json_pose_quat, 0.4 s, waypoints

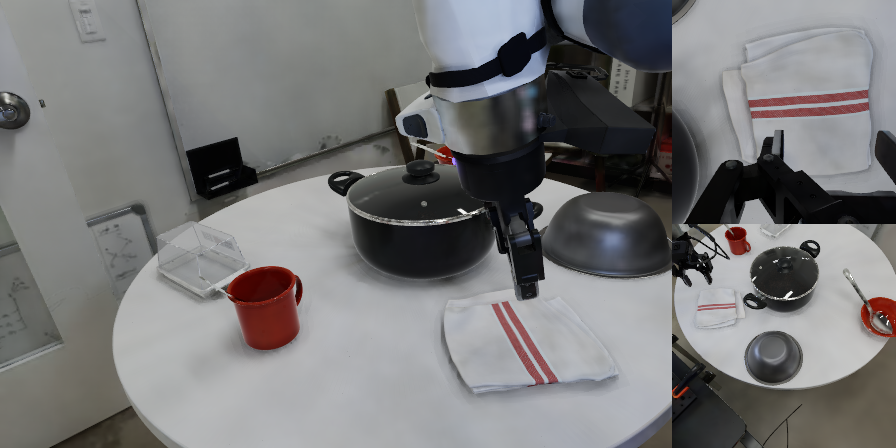R 402 113 126, -5 -26 -96, -62 77 -17, 66. Camera 233 527 398, 65 -63 -42, -73 -68 -12
{"arm": {"position": [0.402, 0.113, 0.126], "rotation": [0.069, 0.321, -0.937, 0.117], "gripper": 0.066}}

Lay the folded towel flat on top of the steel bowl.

{"arm": {"position": [0.358, 0.148, 0.083], "rotation": [0.077, 0.353, -0.921, 0.142]}}
